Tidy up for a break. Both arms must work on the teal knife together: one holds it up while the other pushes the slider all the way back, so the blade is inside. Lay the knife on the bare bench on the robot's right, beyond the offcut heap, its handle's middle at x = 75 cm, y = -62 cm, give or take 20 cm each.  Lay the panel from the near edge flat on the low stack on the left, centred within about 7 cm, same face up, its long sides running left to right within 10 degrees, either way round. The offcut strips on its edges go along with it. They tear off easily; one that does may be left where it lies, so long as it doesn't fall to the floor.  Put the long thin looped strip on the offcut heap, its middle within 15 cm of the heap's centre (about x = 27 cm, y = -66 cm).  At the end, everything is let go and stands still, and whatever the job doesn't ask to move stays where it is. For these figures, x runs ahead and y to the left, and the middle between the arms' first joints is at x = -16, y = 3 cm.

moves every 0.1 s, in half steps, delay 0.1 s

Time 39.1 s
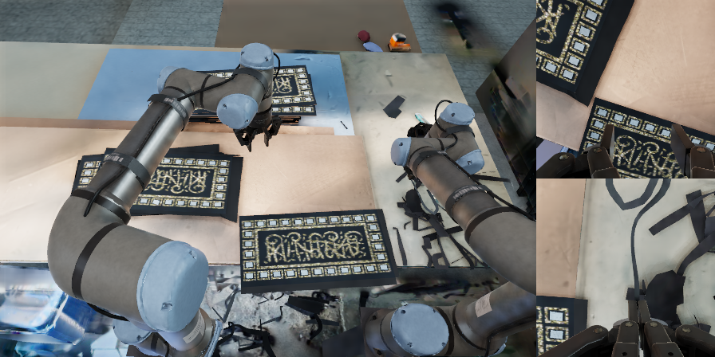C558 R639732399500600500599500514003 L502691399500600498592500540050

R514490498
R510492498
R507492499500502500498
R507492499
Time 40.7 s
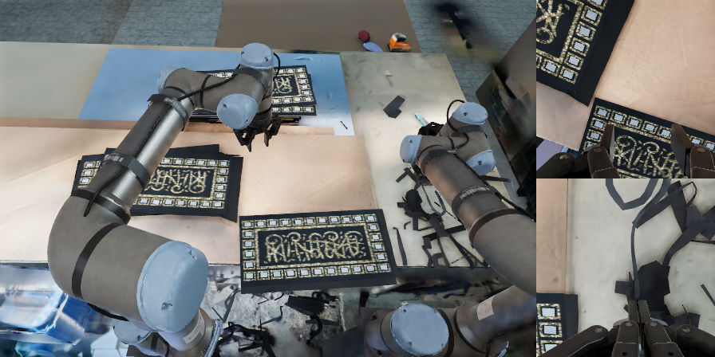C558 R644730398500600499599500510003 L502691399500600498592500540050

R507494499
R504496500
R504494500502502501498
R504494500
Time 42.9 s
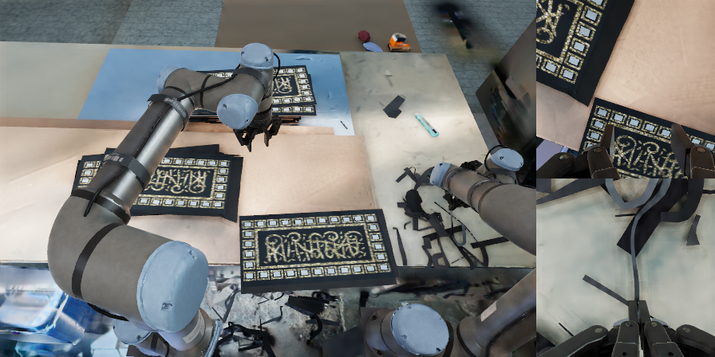C558 R686762384500600500597500474003 L502691399500600498592500540050

hold
hold
hold
R500500500499500502528
R500500500499500502528
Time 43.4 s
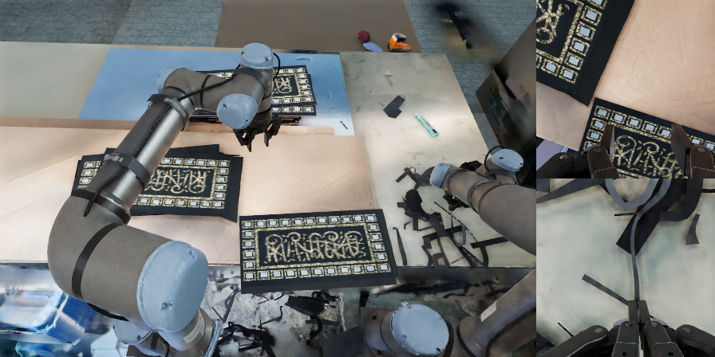C558 R686762384500600500597500474003 L502691399500600498592500540050

R502500501500500500528
R502502501500500500515
R500478500
R498454499
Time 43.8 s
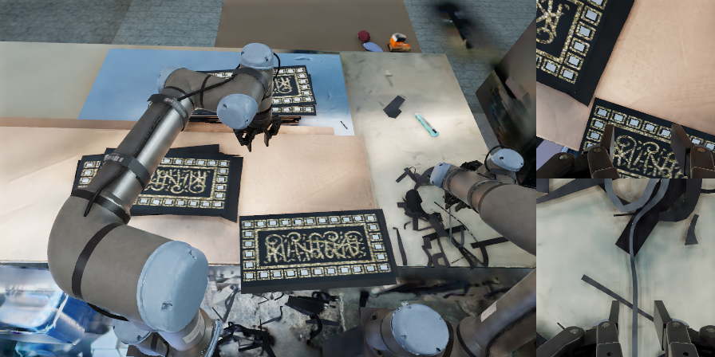C558 R686761384500600500597500474031 L502691399500600498592500540050

R502414501
R502396501
R503384504
R502386501
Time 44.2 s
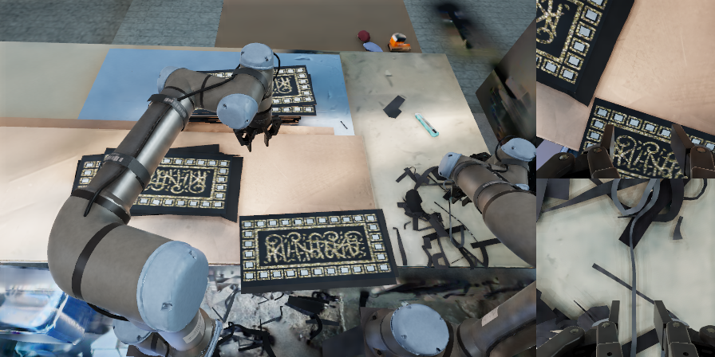C558 R686745384500600499597500474031 L502691399500600498592500540050

R502402501
R500418500
R502456501
R502480501
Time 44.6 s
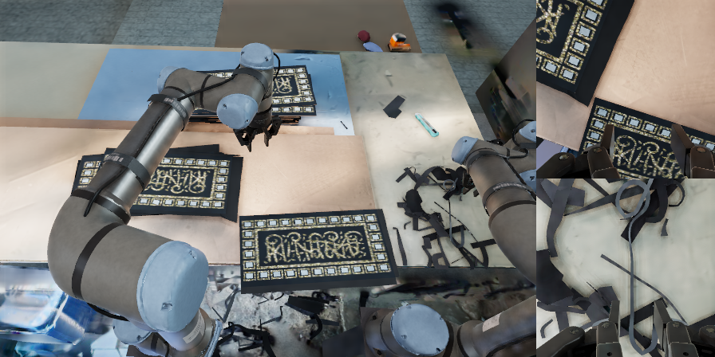C558 R686730384500600500597500474031 L502691399500600498592500540050

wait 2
L504506493499500502500
L512526472493502510500
L523552440488506521500
L530578408481512533500
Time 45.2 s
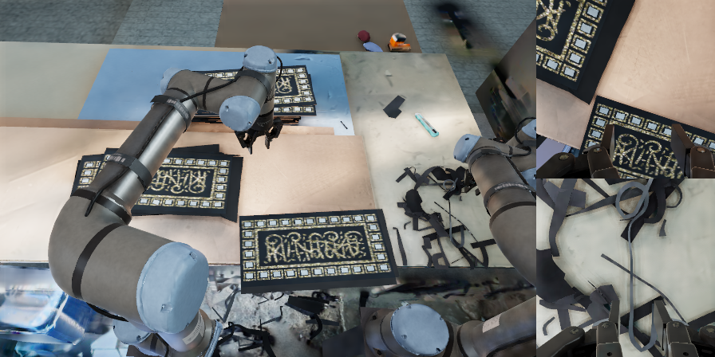C558 R686730384500600500597500474030 L504694394495600495592507539050

L533594380480518546500
L528602358479522556500
L520602343482530567500
L508594336490538573500
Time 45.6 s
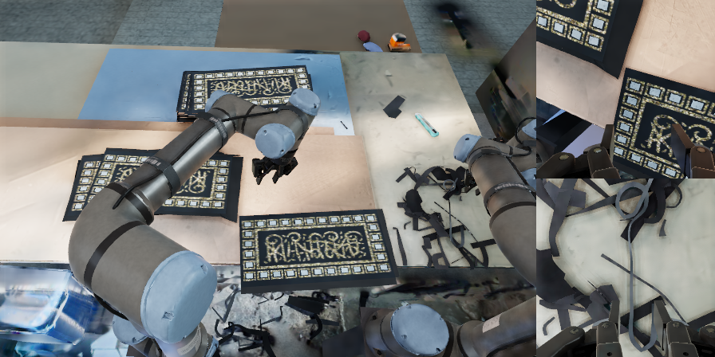C558 R686729384500600500597500474030 L509712370462591486588541524050

L500580339499548578500
L493564349507556580500
L494548363514566579500
L497536380522574573500
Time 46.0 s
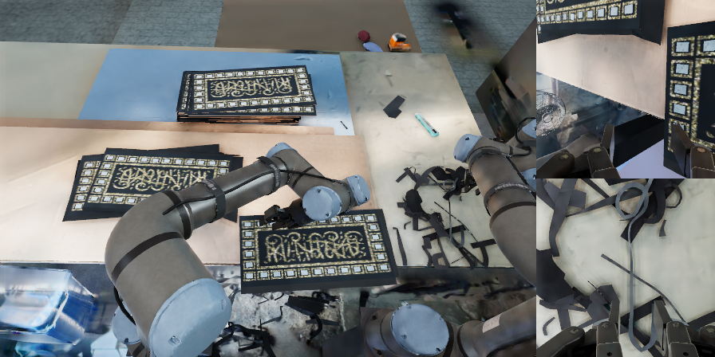C558 R686729384500600500597500474030 L508724342421561508561579500050

L511526394528582565500
L523520404530584557500
L536518410529586550500
L542520416524584541500
